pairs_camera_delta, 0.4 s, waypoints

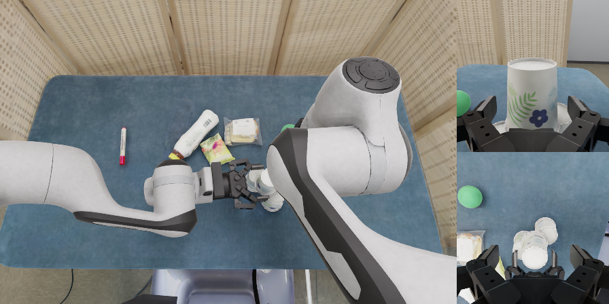R 176 23 629, 0 37 93, 12 92 -37, 85. L 104 88 766, 99 -7 16, 12 92 -37, 85. Camera 862, 0 -37 -93

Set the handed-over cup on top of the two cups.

R: position x=+0 y=+0 z=+0 rotation rx=-0.1 ry=+0.0 rz=+0.0 grip=+1 | L: position x=-57 y=+3 z=-17 rotation rx=+0.0 ry=+0.0 rz=-0.2 grip=+1
